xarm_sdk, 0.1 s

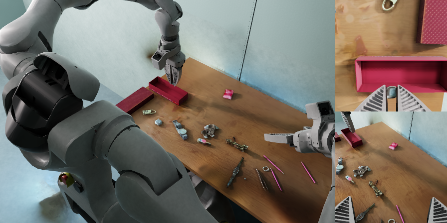R 495 -307 232, 41 58 -70, 82 -58 0, 119. L 591 226 74, 12 0 -99, -4 100 0, 15. Camera -224 -457 983, 52 46 -72, 66 -75 0
right.set_servo_cartesian([494.5, -306.9, 232.1, -179.7, -45.3, 54.4])
right.set_gripper_position(840)
left.set_servo_cartesian([591.0, 225.8, 74.0, -179.8, 6.9, -177.8])
left.set_gripper_position(104)

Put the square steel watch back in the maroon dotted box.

right.set_servo_cartesian([494.6, -306.8, 232.3, -179.6, -45.3, 54.4])
right.set_gripper_position(849)
left.set_servo_cartesian([590.4, 228.2, 72.1, -179.8, 6.6, -178.0])
left.set_gripper_position(65)
